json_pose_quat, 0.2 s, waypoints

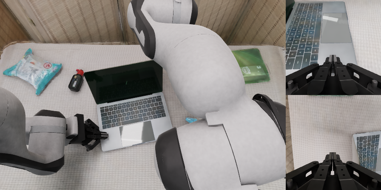R 662 10 193, -4 10 -99, -97 -23 2, 1. L 330 194 37, 22 -67 -71, -95 -33 1, 1. Camera 144 -18 886, 41 9 -91, 15 -99 -3
{"right": {"position": [0.662, 0.010, 0.193], "rotation": [0.024, -0.783, 0.619, 0.048], "gripper": 0.001}, "left": {"position": [0.330, 0.194, 0.037], "rotation": [0.225, 0.754, -0.535, 0.308], "gripper": 0.001}}

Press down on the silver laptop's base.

{"right": {"position": [0.653, 0.031, 0.194], "rotation": [0.013, -0.784, 0.620, 0.024], "gripper": 0.000}, "left": {"position": [0.330, 0.194, 0.034], "rotation": [0.224, 0.755, -0.534, 0.308], "gripper": 0.000}}
